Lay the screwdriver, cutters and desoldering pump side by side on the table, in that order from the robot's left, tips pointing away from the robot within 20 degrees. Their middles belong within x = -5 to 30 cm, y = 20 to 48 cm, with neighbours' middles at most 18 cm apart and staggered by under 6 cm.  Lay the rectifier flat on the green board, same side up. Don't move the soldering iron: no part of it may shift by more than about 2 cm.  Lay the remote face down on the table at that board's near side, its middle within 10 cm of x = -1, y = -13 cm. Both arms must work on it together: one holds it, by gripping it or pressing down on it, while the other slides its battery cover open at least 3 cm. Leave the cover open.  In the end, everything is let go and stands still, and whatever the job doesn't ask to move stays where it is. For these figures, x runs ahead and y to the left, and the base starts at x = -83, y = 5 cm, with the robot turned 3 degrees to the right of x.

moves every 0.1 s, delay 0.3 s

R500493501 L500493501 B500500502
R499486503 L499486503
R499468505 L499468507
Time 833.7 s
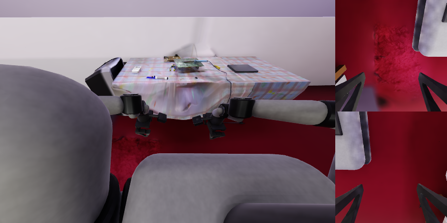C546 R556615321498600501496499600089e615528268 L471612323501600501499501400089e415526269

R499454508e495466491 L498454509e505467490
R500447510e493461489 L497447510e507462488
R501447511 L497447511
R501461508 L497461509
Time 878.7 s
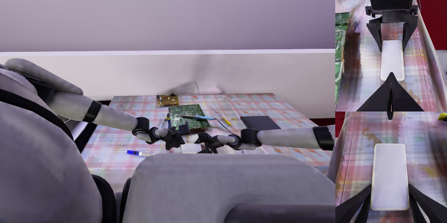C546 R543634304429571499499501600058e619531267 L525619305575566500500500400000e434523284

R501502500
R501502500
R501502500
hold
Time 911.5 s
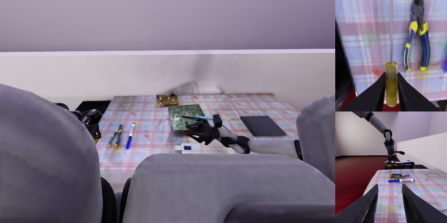C546 R524592308401483498498500600039e620548266 L405621314504599515600496499019e420511251

L500525498
L500519501
L499511502
L498507501
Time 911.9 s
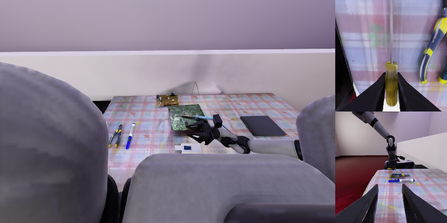C546 R524592308401483498499500600039e620547266 L401631313500600509600500504019e419518258

L499503501
L498501502
L498500502
L498500502
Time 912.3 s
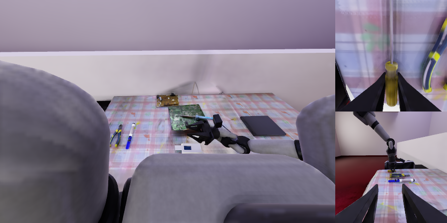C546 R524592308401483498499500600039e620547266 L402635313500600509600500503019e418520260

L499500502
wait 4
L500499501500499500520
L500500500500499500520
L500500500500500500519
hold
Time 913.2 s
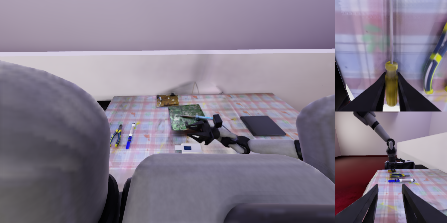C546 R524592308401483498499500600039e620547266 L401635313499600510600500504019e418521260

hold
hold
hold
L500494499
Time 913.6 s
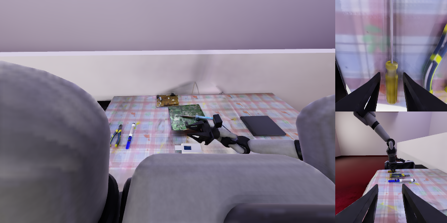C546 R524592308401483498499500600039e620547266 L401635314499600510600500504037e418520260

L500489498
L500477497
L499466494
L497454493
L498447492
L499451493
L498458494
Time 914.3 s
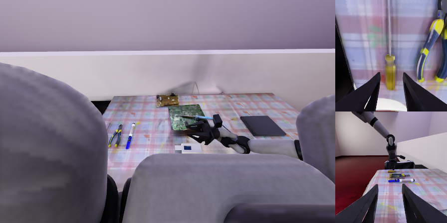C546 R524592308401483498499500600039e620547266 L402626313499600510600500504037e419516256

L499471495
L500480497
L500490499
L500496499
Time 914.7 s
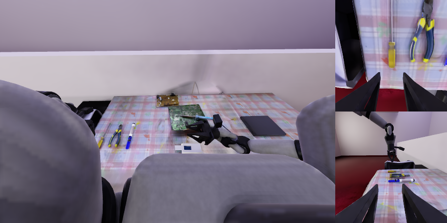C546 R524592308401483498498500600039e620547266 L402609311499600510600500504037e420508247

L500498498
L500498498
L500498498
L501498498
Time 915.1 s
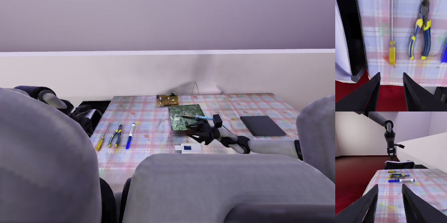C546 R524592308401483498499500600039e620547266 L402606311499599510600500504037e421507245

hold
hold
hold
hold
hold
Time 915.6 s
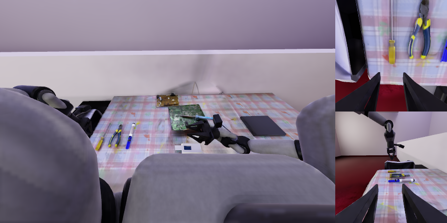C546 R524592308401483498499500600039e620547266 L402606310499600510600500504037e421507244

hold
hold
hold
hold
